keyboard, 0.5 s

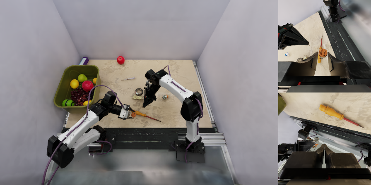R 39 779 369, -46 83 -32, 89 42 -17, 3. L -35 781 303, 91 38 -13, -26 29 -92, 33. Camera 953, 1 86 52, 100 -1 0

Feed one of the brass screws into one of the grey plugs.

R> d11 r10 s3 k8 e10 l5 x3 L> d40 f35 w17 k12 q1 l3 x33
